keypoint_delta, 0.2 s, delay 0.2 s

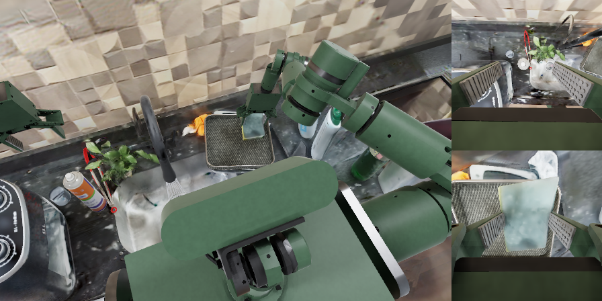R 98 920 643, -12 99 10, 99 11 8, 71. L -433 616 379, -7 98 19, 93 0 36, 85. Base. Camera 1031, 0 87 50, 100 0 0

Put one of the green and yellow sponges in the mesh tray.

R500523499504501501495500501 L500500500 B500500500
